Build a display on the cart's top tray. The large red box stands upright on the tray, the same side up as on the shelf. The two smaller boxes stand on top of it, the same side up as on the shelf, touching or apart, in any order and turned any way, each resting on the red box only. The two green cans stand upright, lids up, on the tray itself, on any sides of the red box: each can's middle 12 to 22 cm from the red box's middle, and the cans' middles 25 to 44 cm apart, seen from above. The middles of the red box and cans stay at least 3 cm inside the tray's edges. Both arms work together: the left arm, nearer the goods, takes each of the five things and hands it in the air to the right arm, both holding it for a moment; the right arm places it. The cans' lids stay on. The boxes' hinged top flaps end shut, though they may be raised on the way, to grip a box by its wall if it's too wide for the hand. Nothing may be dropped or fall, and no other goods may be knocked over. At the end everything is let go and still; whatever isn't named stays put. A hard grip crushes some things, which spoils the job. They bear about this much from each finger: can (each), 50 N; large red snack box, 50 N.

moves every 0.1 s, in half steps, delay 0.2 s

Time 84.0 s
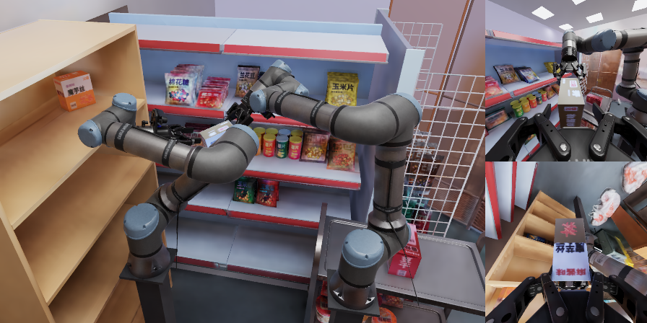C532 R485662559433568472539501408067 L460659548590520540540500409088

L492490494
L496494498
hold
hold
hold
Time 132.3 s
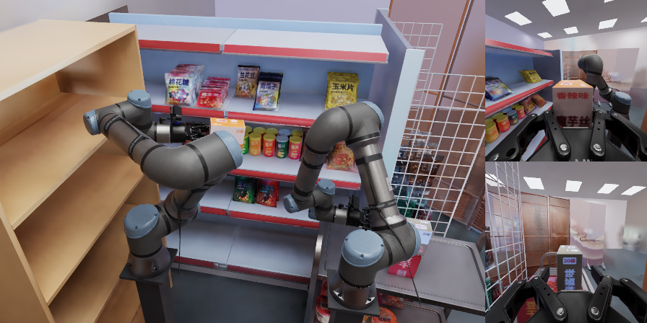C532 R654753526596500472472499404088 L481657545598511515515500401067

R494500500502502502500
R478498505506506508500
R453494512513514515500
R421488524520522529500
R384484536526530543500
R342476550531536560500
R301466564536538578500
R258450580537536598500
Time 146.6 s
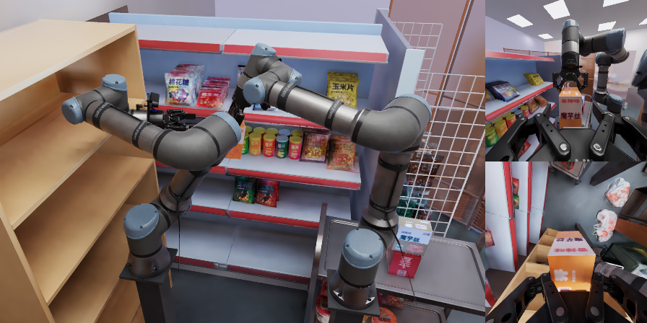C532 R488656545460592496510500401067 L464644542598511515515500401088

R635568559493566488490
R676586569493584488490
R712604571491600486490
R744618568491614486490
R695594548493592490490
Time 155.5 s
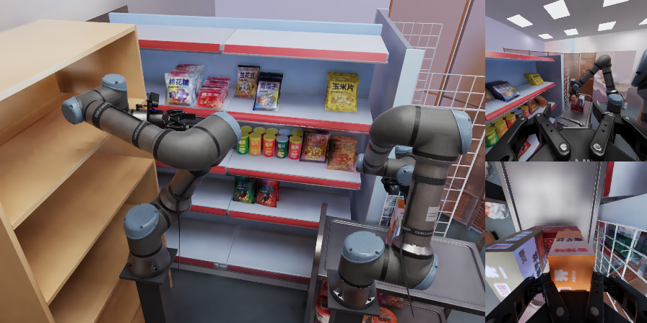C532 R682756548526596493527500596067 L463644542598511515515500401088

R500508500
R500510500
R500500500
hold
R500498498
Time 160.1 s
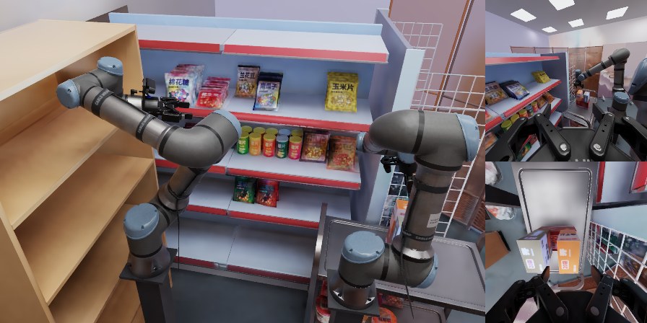C532 R677732549526596493527500596088 L458631545594523525525505403088

L499362514497458550500
L515366515495456552500
L533376520493452554500
L549390526489450555500
L564408537487446555500
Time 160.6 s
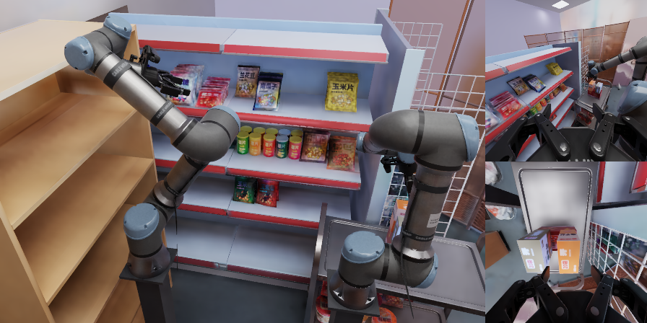C532 R677732549526596492527500596088 L456610547578545543542512410088

L574428546485446555500
L581450560483444555500
L584474572481444553500
L582496584479444551500
L575516592478446547500
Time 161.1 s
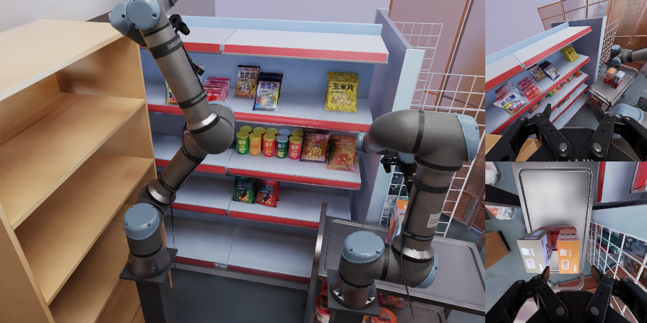C532 R677732549526596492527500596088 L466597553548567557561521424088

L565534597478448543500
L555546597480452541500
L543554596480456537500
L533558588482460531500
L522556577485466527500
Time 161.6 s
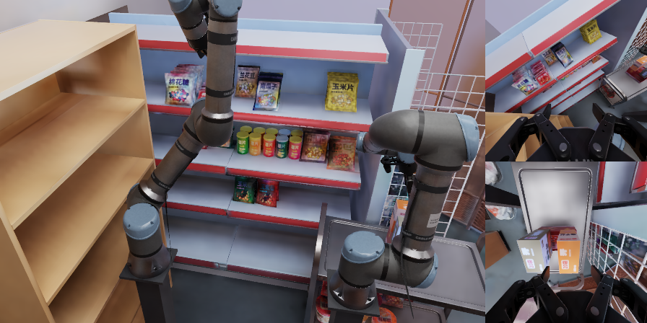C532 R677732549526596493527500596088 L477600567515581557574530439088

L515550563487472521500
L508538548491480514500
L506526530495488510500
L503516518496492506500
L503508510
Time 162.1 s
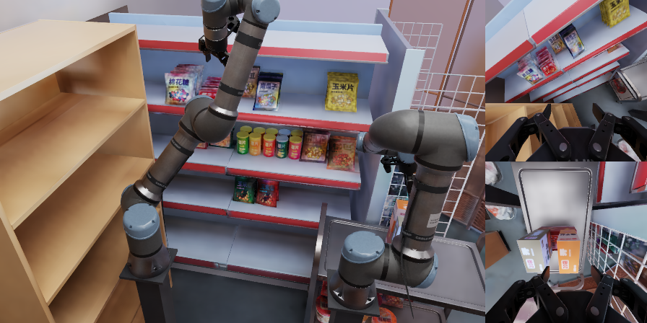C532 R677732549526596493527500596088 L479607577497585552578535448088

L502504504
hold
hold
hold
hold
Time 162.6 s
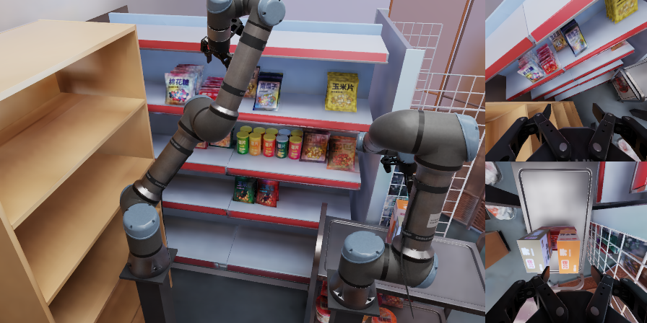C532 R677732549526596493527500596088 L480608578494586552579536450088

hold
L502504504
L515518513498498508500
L531540526495494516500
L552570545492488530500
L571604562488482543500
L586640580485476555500
L593676593483472567500
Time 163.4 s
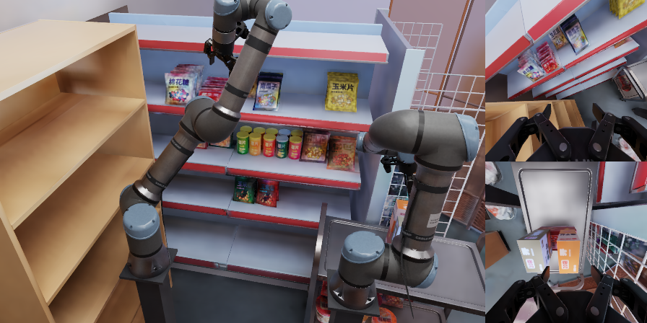C532 R677732549526596493527500596088 L484614581486586549577541451088

L591714603482470577500
L568676583487476563500
L559702587485476569500
L545732588486476575500
L532690568487482561500
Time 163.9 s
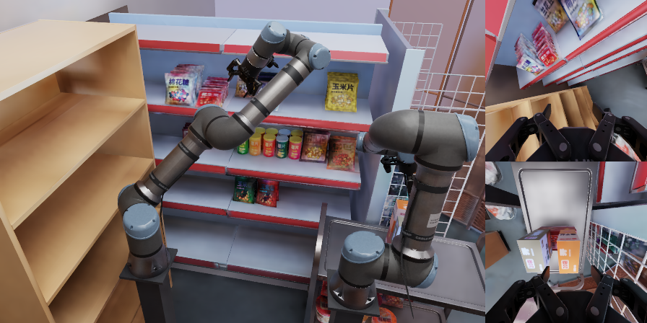C532 R677732549526596493527500596088 L496639595452579538567561457088

L518726573486480571500
L498756570484480581500
L493710556487484565500
L471742554486484575500
L446760547484486581500
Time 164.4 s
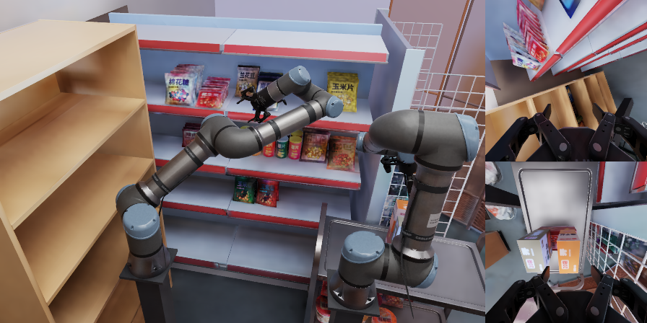C532 R677732549526596493527500596088 L500673606422558526545579458088

L450710535487490567500
L427730528486492573500
L403738517484494577500
L418690510485496561500
L396698501483498567500
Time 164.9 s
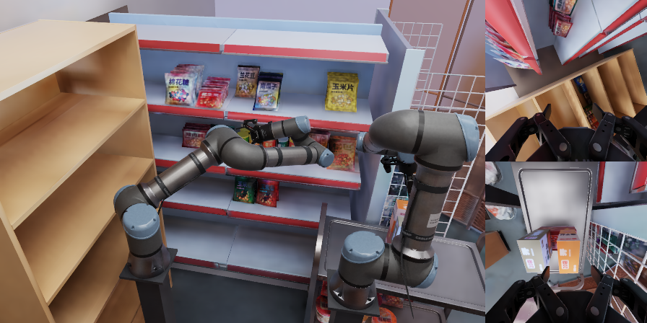C532 R677732549526596493527500596088 L493706612405527517517587454088

L381694492481500567500
L363696483480502571500
L354688473478502571500
L356666469477504565500
L368638467479504557500
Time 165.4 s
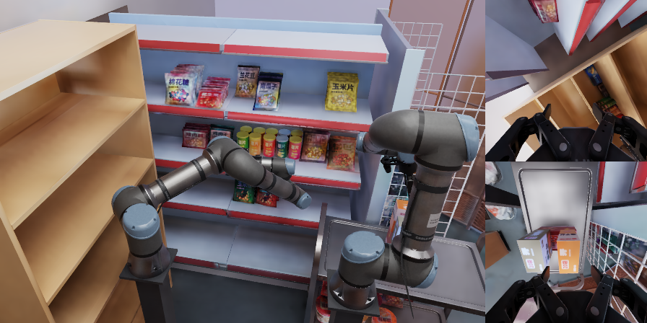C532 R677732549526596493527500596088 L476736611401493515486583447088

L390606470482504545500
L419574476486502533500
L447548485491502520500
L470528492495502512500
L484516495496500506500
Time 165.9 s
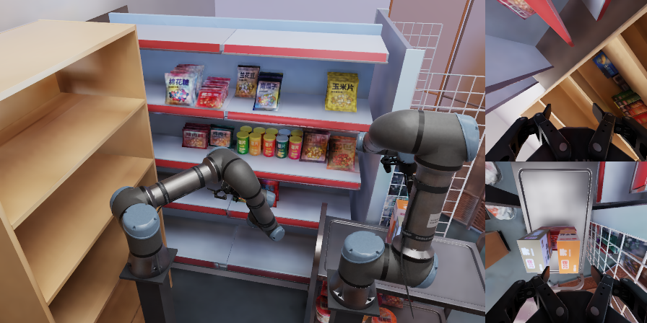C532 R677732549526596493527500596088 L459753607406471518466572440088

L492508498
L496506498
L498504500
hold
hold
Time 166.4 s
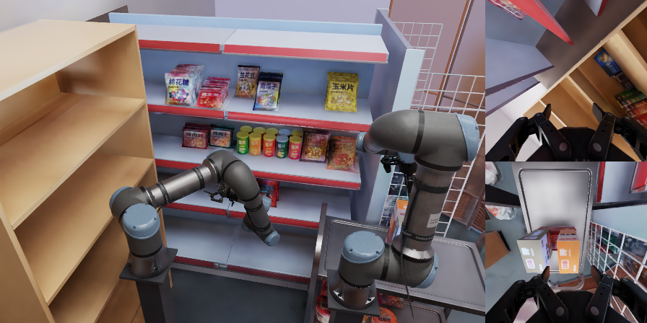C532 R677732549526596493527500596088 L457755606407468519464570439088

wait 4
L494504504500504500500
L473514515496508502500
L443532531492516502500
L406552547486526501500
L371574559480534499500
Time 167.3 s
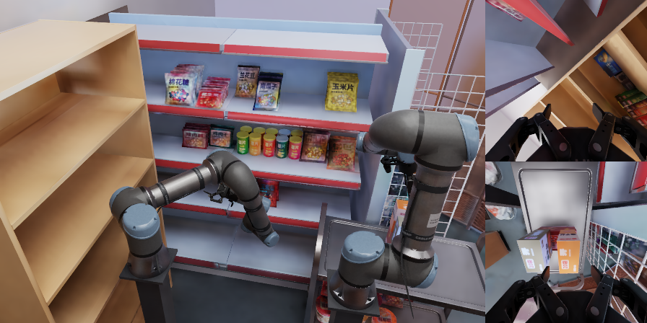C532 R677732549526596493527500596088 L455756607408468521462569439088

L341594564474542497500
L317610561470548494500
L302622550463552488500
L297628534459552482500
L300630512455550476500
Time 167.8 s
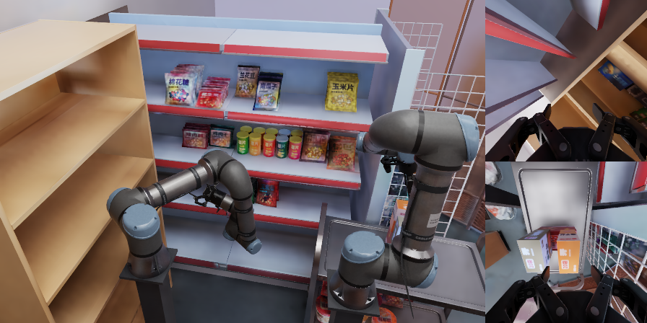C532 R677732549526596493527500596088 L433769617414473543450562440088

L309626490453546472500
L326618469452540470500
L347604452454534468500
L373588444458528470500
L401570443465522474500
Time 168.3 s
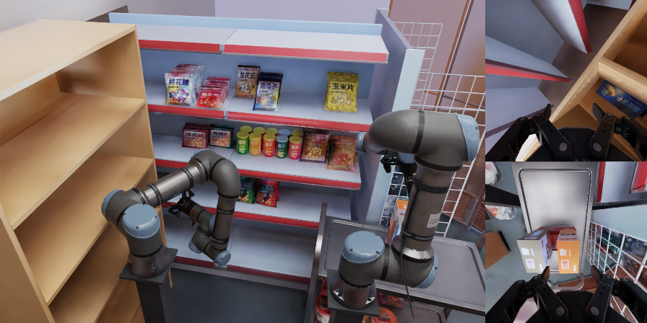C532 R677732549526596493527500596088 L405788617425496566443555439088

L429550452473516479500
L456532466481510487500
L475518479490506493500
L487508489494502496500
L494502494
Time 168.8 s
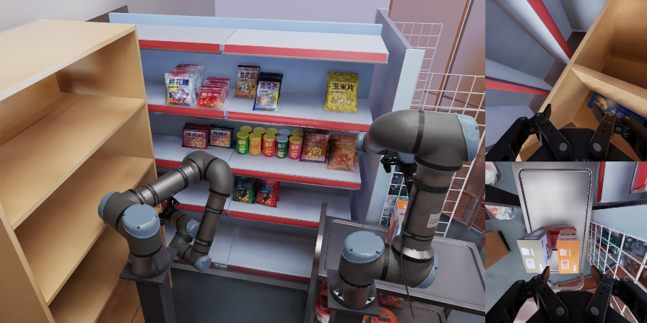C532 R677732549526596493527500596088 L393797610433515572443552436088

L496500496
hold
hold
hold
hold
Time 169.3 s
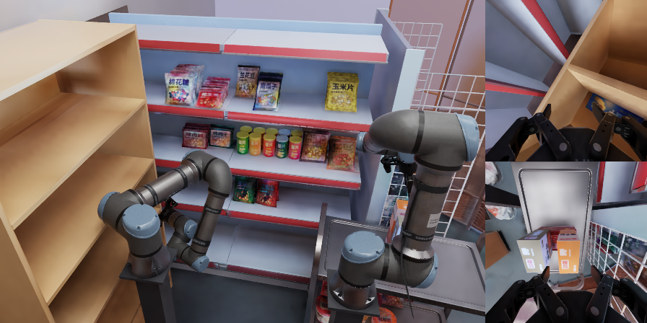C532 R677732549526596493527500596088 L392797610433517572443551435088

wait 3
L488500499500498500500
L453496488496490502500
L399490473488478505500
L337484446480464509500
L275478411471450512500
L310482420474458509500
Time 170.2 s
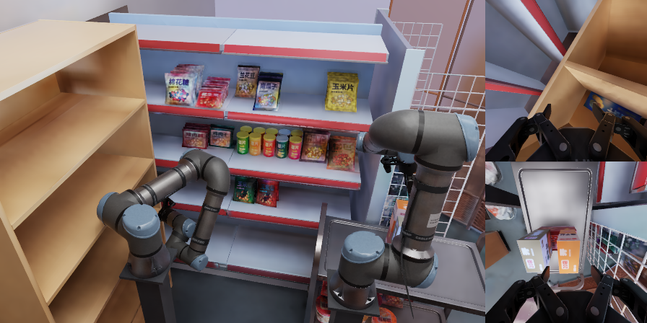C532 R677732549526596493527500596088 L385796608429517568446549431088

L276478383468450508500
L252476340462442506500
L299480362468452504500
L276476313462442502500
L338482354472456501500
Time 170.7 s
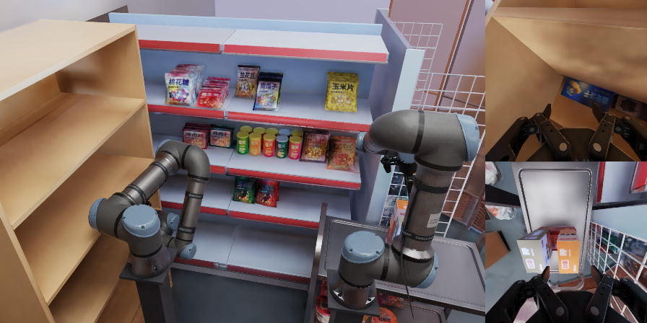C532 R677732549526596493527500596088 L351793592413523544465534413088

L320478303466446500500
L368484345474460499500
L353480291468450498500
L353476249466442494500
L385480290472452493500
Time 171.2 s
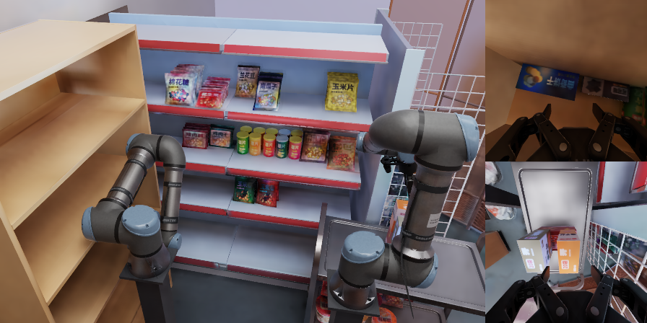C532 R677732549526596493527500596088 L325790567405527517488519402088

L394478265470448492500
L416478266471450489500
L432478275473452489500
L452482314480462491500
L471486371486474495500
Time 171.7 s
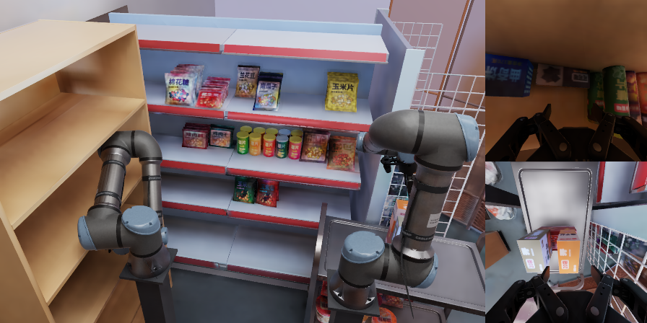C532 R677732549526596493527500596088 L308786532406531486515503401088

L484492423492484496500
L492496458496492498500
L497498480
L499500490
L500500496
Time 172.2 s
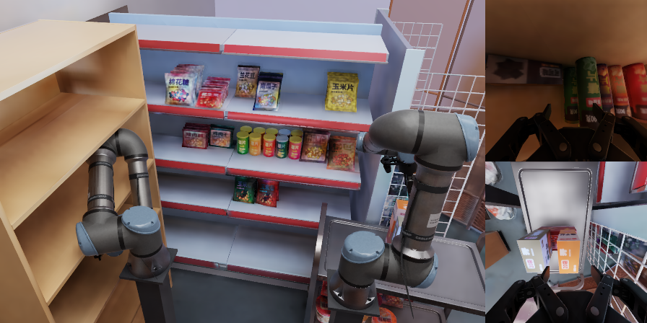C532 R677732549526596493527500596088 L304785517409532474526496404088

hold
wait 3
L495496490500498502500
L491492480500496502500
L484490471500492504500
L482486463500492504500
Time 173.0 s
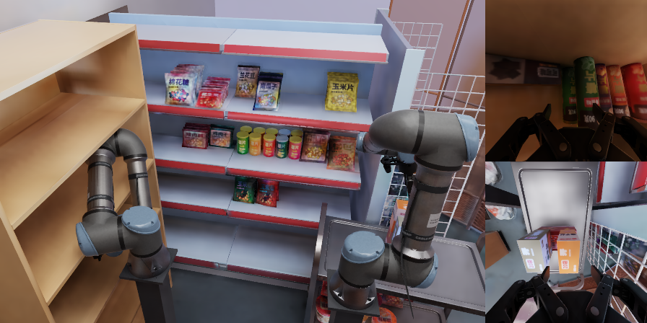C532 R677732549526596493527500596088 L304785516409532473527496404088

L480486459500490504500
L480484457500490504500
L480486457500490504500
L482486463500492504500
L471470447500488508500
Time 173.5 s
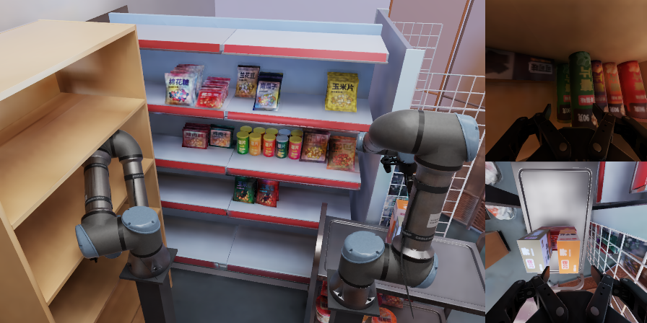C532 R677732549526596493527500596088 L301783510410531469531497405088

L460452432501484514500
L457446434501482514500
L457444440501484514500
L468458460501488510500
L479472475500492506500
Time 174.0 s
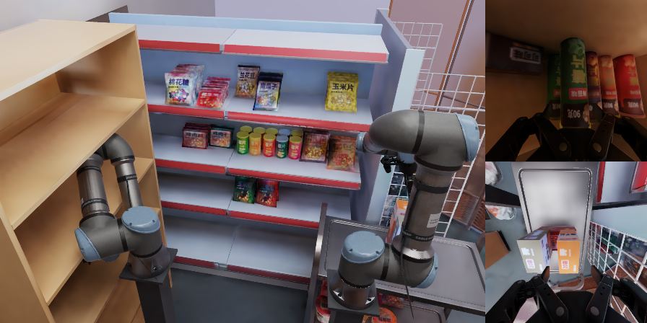C532 R677732549526596493527500596088 L296777501411526463538499408088

L487484487
L494492494
L496496498
hold
hold
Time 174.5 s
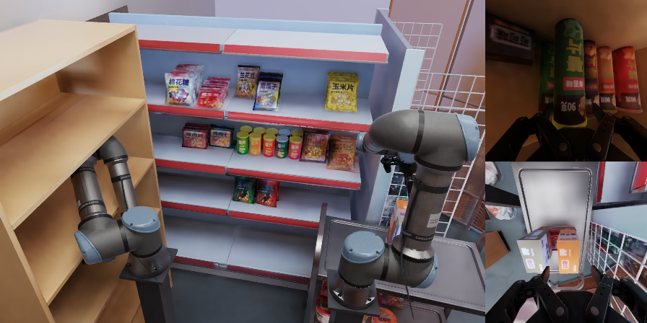C532 R677732549526596493527500596088 L294774498412524460541500409088

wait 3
L498502496
L494504494500498496500
L494504494500498496460
L496506494500498496460
L498504496500500498460
hold
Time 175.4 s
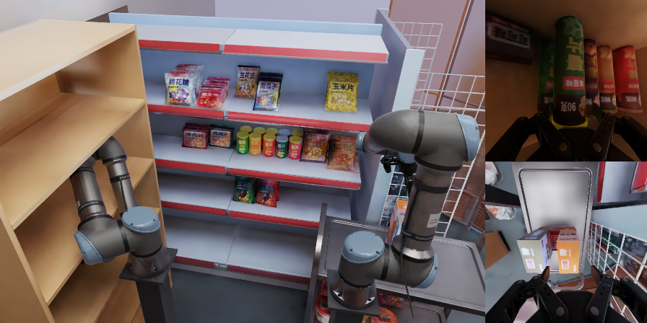C532 R677732549526596493527500596088 L293774498412525459542500409087

L500502500502500500460
L500502500502500500460
L500502500502500500460
L500502500500500500460
hold
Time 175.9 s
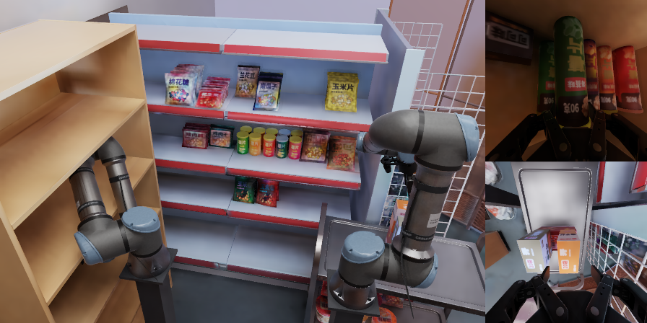C532 R677732549526596493527500596088 L293774498412525459542500409068

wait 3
L500490500498500504490
L500480500496502508490
L504478508496504508490
L509476516499508510490
L513482523498510508490
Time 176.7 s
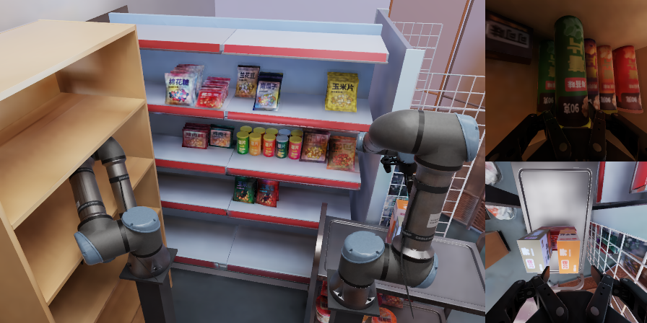C532 R677732549526596493527500596088 L292773497412523459542500409068

L515486527500512506490
L518490529500514506490
L518492529500514504490
L518494529502516504490
L518494529502516504490
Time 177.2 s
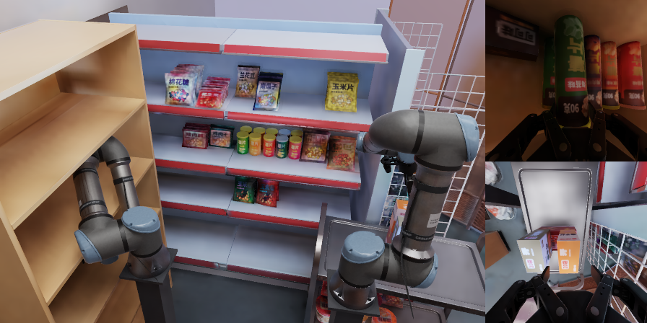C532 R677732549526596493527500596088 L294771501409520464537502407068

L513496523502512504490
L513498521502512502490
L511498521502512502490
L511498521502512502490
L509498518500510502490
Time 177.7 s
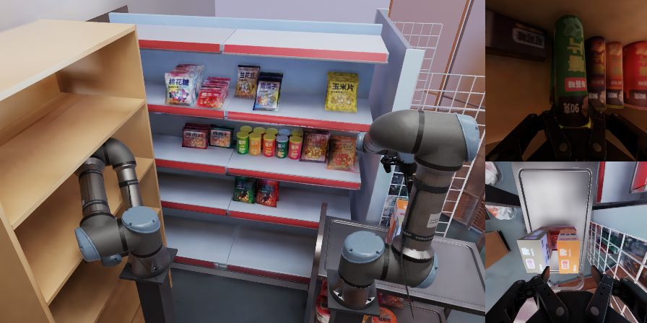C532 R677732549526596493527500596088 L297770505406519471530503405068

L509498518500510502490
L507500518500510502490
L507500518500510500490
L507500516502510500490
L507500516502510500490
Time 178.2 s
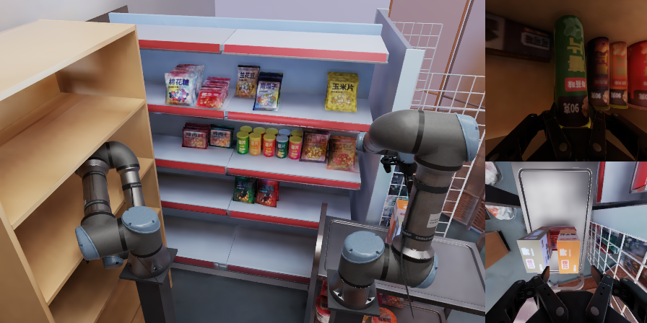C532 R677732549526596493527500596088 L298770507405518476525504403068

L507500514502508500490
L507498512500508500490
L507498512500506500490
L505498512
L505500510500506502490
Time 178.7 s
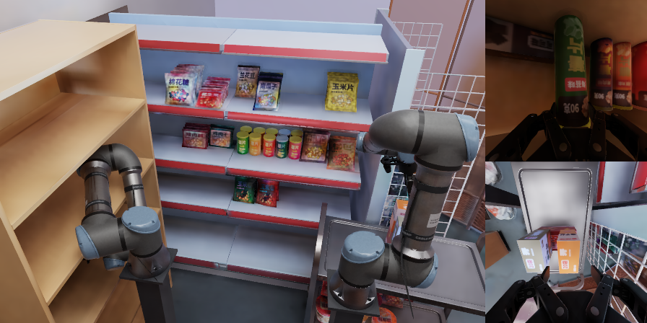C532 R677732549526596493527500596088 L299770509404519481520505402068

L505500510
L505500510
L505500510500506500490
L505498510
L504498508
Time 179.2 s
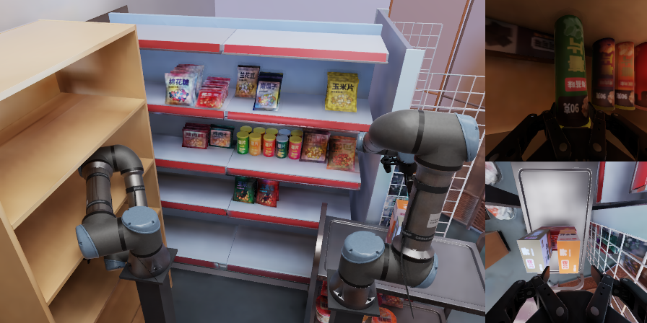C532 R677732549526596493527500596088 L299770511403518483518505402068

L505500510500506500490
L504500508
L504498508
L502500508500504500490
L502500506
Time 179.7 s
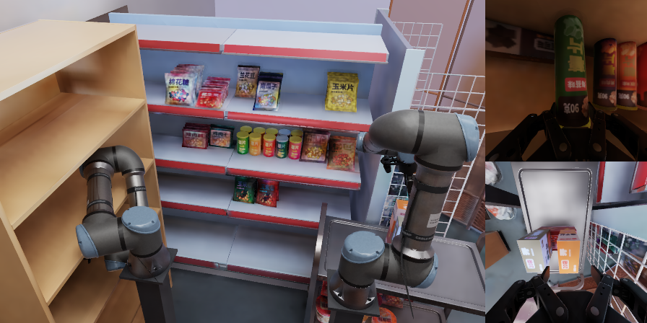C532 R677732549526596493527500596088 L300770512403518486516505401068

L502500506
L502500504
hold
hold
hold
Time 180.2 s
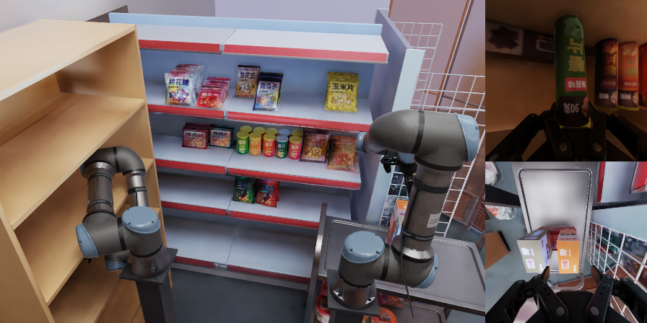C532 R677732549526596493527500596088 L300770513403518487514505401068

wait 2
L500498506500502500490
L505496524500506502490
L515494555500514502490
L529492593500524502490
L547490632498534502490
L569486667498544504490
